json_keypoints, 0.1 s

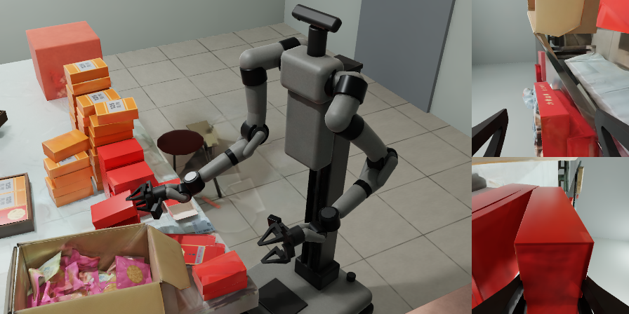R 588 -319 146, 84 -48 -25, 23 -10 97, 39. L 437 212 206, 95 -24 -17, -17 4 -98, 78. Base. Camera 1268 1067 1369, -53 -63 -56, -76 65 0
{"right": {"points": [487.3, -260.8, 175.6, 581.5, -315.8, 117.5, 594.9, -321.6, 174.9]}, "left": {"points": [322.5, 241.3, 227.1, 428.7, 213.9, 157.9, 445.2, 209.9, 254.5]}, "base": [0.0, 0.0, 0.000]}

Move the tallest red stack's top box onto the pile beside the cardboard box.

{"right": {"points": [487.9, -263.6, 176.0, 579.3, -317.5, 107.0, 597.9, -325.5, 185.3]}, "left": {"points": [322.5, 241.1, 226.6, 428.8, 213.6, 157.8, 445.2, 209.6, 254.2]}}
